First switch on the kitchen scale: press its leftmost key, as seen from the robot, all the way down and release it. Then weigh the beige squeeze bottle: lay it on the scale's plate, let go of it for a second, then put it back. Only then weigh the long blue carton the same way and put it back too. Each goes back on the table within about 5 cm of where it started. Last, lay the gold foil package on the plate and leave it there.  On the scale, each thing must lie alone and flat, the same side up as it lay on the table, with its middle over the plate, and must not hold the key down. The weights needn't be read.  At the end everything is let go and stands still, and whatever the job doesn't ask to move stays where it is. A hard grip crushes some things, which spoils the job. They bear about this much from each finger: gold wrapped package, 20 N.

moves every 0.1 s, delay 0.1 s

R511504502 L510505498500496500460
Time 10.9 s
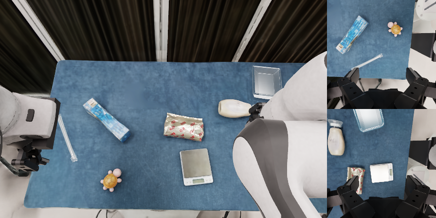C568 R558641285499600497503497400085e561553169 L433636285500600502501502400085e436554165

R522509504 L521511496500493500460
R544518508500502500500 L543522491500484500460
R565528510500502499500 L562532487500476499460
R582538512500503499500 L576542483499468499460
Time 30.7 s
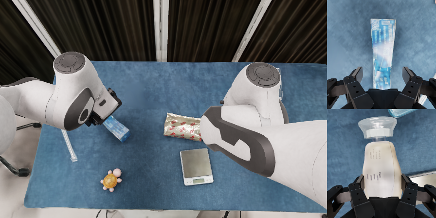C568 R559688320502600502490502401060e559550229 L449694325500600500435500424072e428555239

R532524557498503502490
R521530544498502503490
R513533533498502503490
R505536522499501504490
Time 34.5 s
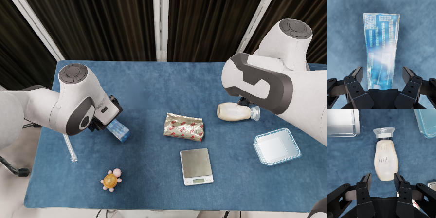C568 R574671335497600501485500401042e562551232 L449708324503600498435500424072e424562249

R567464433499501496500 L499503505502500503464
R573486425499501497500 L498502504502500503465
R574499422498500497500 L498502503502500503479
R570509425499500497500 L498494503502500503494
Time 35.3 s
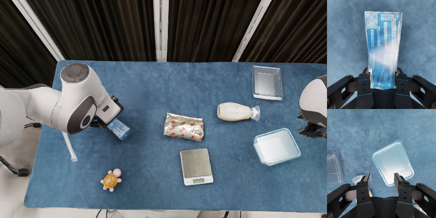C568 R612670305497600501482500402042e568546214 L451706326503600500435502424036e425561248

R506534482499499497500 L543449472500495503500
R501525489499499497500 L559452459500493504500
R501516493499499497500 L567457449500492504500
R501509494 L571469444500491505500
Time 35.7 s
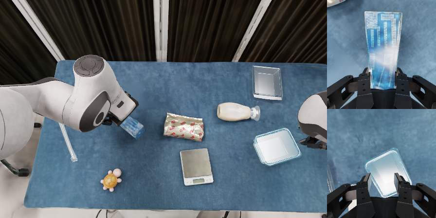C568 R613677302498600500482500402042e569547216 L469693321504600500438502421036e431556241

R500505494 L572478444500491505500
R499503494 L571487446500491504500
R499503494 L571492449499491503500
R499503494 L570496451499491503500
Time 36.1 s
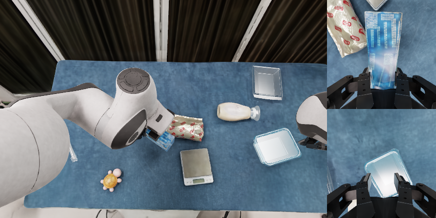C568 R614678302499600500483500402042e569547217 L495688307503600500444502417036e441552234

R499502495 L570497453499491503500e526500493
R499500496 L568498458500491503500e525503499
R500499498 L567498463500492503500
R500498499 L558501471500493503500
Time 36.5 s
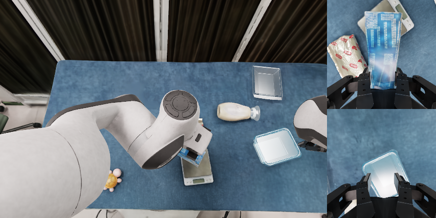C568 R613679301500600500484500401042e569547217 L518687293502600500452501413036e448553233

R500497500 L548505479500494503500
R499497499 L533514488499496503500
R499497499 L522522494499497503500
R499498499 L510531499499498503500
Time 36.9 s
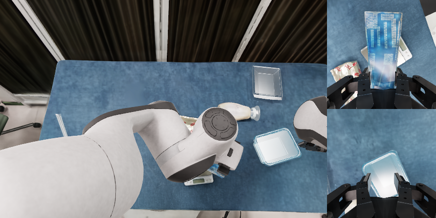C568 R614679301501600500483500401042e569547216 L533689286502600500456501410036e453556237

L503537502500498503500
L500536503
L501533504
L502525503
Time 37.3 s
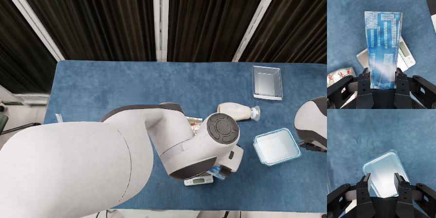C568 R613678301500600500483500401042e569547216 L532698286500600498457498410036e455559243

L502517504
L503509504502500500536
L502504504503500500536
L499501502503500500535
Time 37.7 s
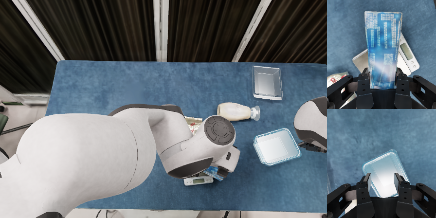C568 R613678301500600500483500401042e569547216 L533702286501600497457498410054e456562246

L496500500503501501523
L496501499503501501512
L496501499503501501500
L496501499503500501500
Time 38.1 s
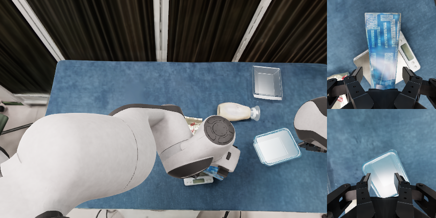C568 R613678301500600500483500401042e569547216 L533702286501600497457498410072e456562246

L496501499
L496501499
L496501499
L496500498
L496499499
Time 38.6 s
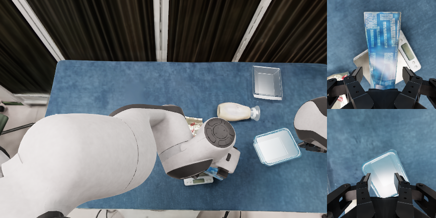C568 R613679300500600500483500401042e569547216 L532703285500600499457499410072e456562246

L497498500
L498497501
L498496501
L499496501
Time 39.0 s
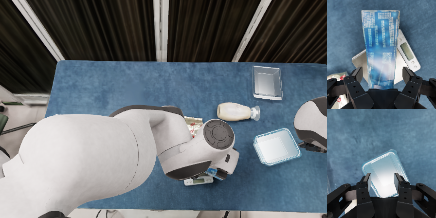C568 R613679300500600500483500401042e569547216 L532703285500600499457500410072e456562246

L499497500
hold
hold
hold
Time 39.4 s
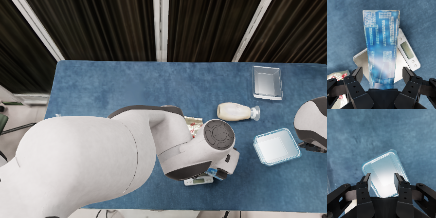C568 R613679300500600500483500401042e569547216 L532702286500600500457500410072e456561245

hold
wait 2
L500501501499500500464
L501501501499500500464
L501501501499500500465
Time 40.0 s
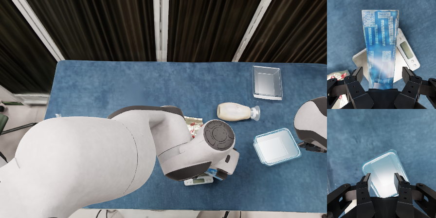C568 R613679300500600500483500401042e569547216 L532702285500600500457500410057e456561245

L501501501499500500479
L501493501499500500494
L501485501
L501473501
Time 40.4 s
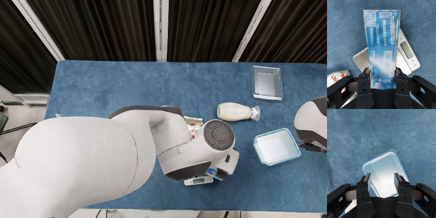C568 R613679300500600500483500401042e569547216 L532702286500600501457500410036e456561244

L501462500
L493458504499502500500
L485458507
L465469515500504501500
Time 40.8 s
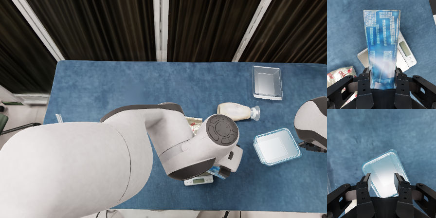C568 R613678301500600500483500401042e569547216 L532693287500600500457500410036e453557240

L449480520499506501500
L430491526499507500500
L420496530498508500500
L416498533499508499500
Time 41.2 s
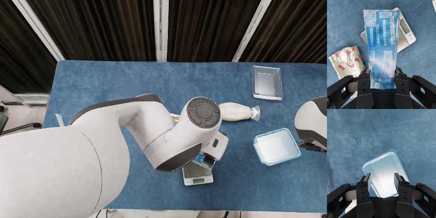C568 R613678301500600500483500401042e569547216 L514688296499600500452499413036e448553234

L417497535500509498500
L419497535500509498500
L420497536501509498500
L421499536501509498500
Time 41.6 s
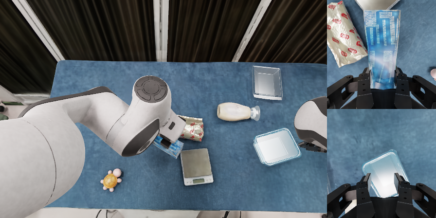C568 R613678301500600500483500401042e569547216 L485688309498600499443498418036e440551232

L423502537501509498500
L427509535500509498500
L432515535500508498500
L445523532500508497500
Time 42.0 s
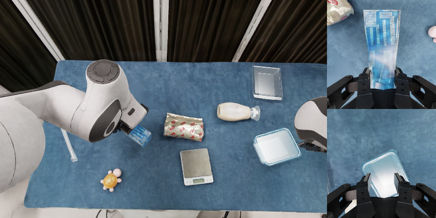C568 R613678301500600500483500401042e569547216 L460690318497600500438498422036e434552234

L455531532500508497500
L471536527500507497500e479522540
L482539524500506497500e482524541
L493537518500504498500
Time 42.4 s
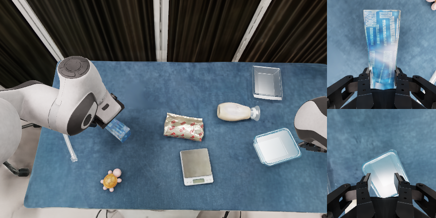C568 R613678301500600500483500401042e569547216 L448697323498600500435499424036e430555240

L501534514500504498500
L506526512500503498500
L506520511
L505513511501502499536
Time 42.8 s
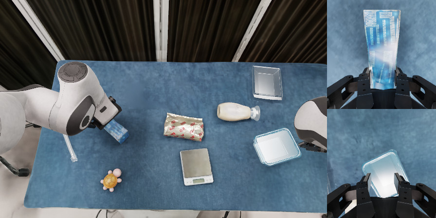C568 R613678301500600500483500401042e569547216 L448704324500600499433499426036e427559246

L503508511501501500536
L503506510501501500535
L503505510501500500523
L503496507501500500512
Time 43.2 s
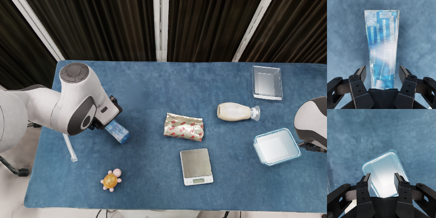C568 R613679300500600500483500401042e569547216 L448705324500600499433499426071e427560247

L502487505
L502470504
L502454502
L501444499
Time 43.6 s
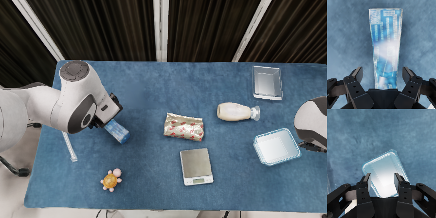C568 R613678301500600500483500401042e569547216 L448701326500600500433500426072e428558244

L500441497
L499450495
L499461493
L500477492
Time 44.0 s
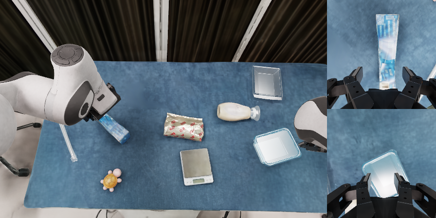C568 R613678301500600500483500401042e569547216 L448686328498600502433500425072e431553236

L501489492498501498500
L502497492498501497500
L502500492498501497500
L502500492498501497500
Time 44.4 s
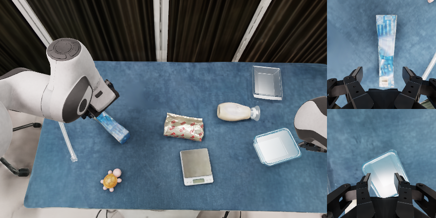C568 R613678301500600500483500401042e569547216 L448683328497600502433500425072e432552233

L503500492498501497500
L502500493
L501499494
L500498496
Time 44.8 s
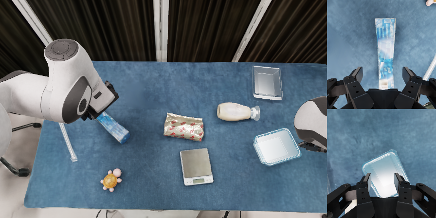C568 R613678301500600500483500401042e569547216 L449684326500600500433500426072e432552233

L499497498
L499497499
L499497500
hold
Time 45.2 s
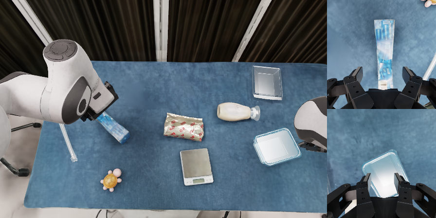C568 R613678301500600500483500401042e569547216 L448683326500600500433500426072e432551232

hold
hold
hold
hold
R488500503500500501500 L511497499499498499470
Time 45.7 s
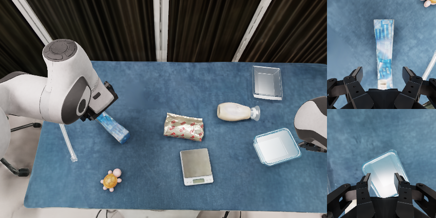C568 R613678301500600500483500401042e569547216 L448683325500600500433500426072e433551232

R476501505 L522492498499495498470
R452501510501500504500 L545491496499487496471
R430502513501500506500 L565490496499480495485
R411502514502501508500 L582492494497473493500
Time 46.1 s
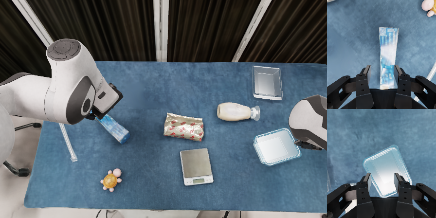C568 R603679304499600500484499401042e567547217 L461682323505600499443502418042e435551231

R401502514502501510500 L592495494496469492500
R398501512503501511500 L591503496495469491500
R400500511503501511500 L588511499494469491500
R406505510503502510500 L570527503495474491500
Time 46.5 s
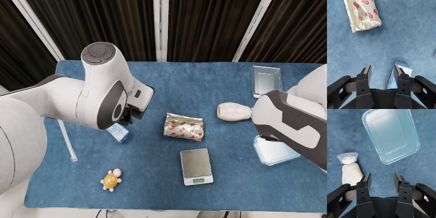C568 R577681309490600500486498401042e564547218 L484680319511599498466502406042e439551232

R412511509504502509500 L555541508495479492500
R431524507503503507500 L534546511496486493500
R449536504502503505500 L519546514497492495500
R472539501501503503500 L509534516499495497500
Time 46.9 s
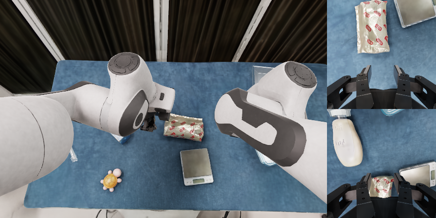C568 R553684313483598502485500401042e560548222 L496689317518598496481499402042e440555239

R488538500 L506522516500497499500
R497526499 L505512515
R500513500 L506506515
R498503502 L506505514
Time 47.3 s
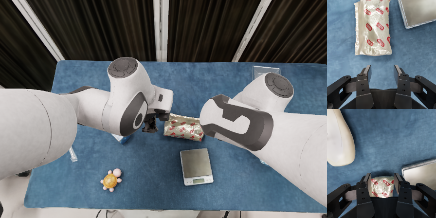C568 R551694312483598501483498401042e558550230 L496693318520598495483498402042e439557244

R497497503502500502500 L505506513
R497496503503500502500 L504507510
R497497502502500502500 L503508507
R497497501 L502507504
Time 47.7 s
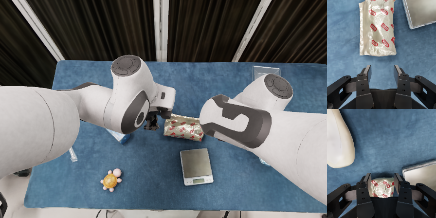C568 R551694312482598502483499401042e558550231 L497693320519598496484499401042e439558245

R497498500 L500504502
R498498500
R498498500 L499497500
R499498499 L499496500
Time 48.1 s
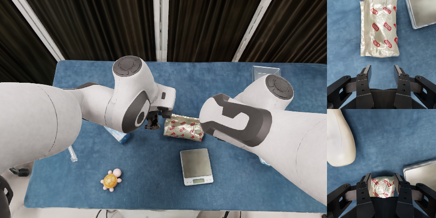C568 R550694313481598503483499401042e558550231 L498695321519598496484499401042e439560248

R499498499 L499496499
R500498499 L499497498
L499497498
L499497498
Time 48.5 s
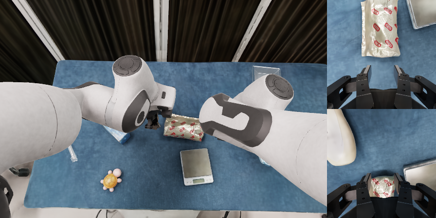C568 R550694313481598503484500401042e558550231 L498695321519598496484499401042e439560248

L499497498
R500500498 L499497498
R500501498 L499497498
R500501498 L499498497
